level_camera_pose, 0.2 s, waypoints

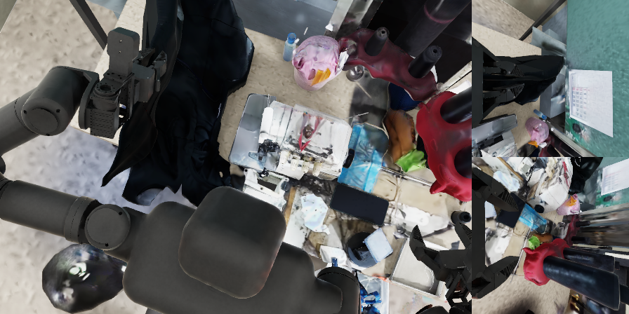R 471 1024 52, -6 57 82, 100 1 7, 94. L -176 875 404, 25 64 72, 95 1 -33, 16. Camera 1228, 0 98 20, 100 0 0
R618756263494557582600501507094 L456719351525564572595501467016

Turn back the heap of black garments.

L460719349530564570592501460000
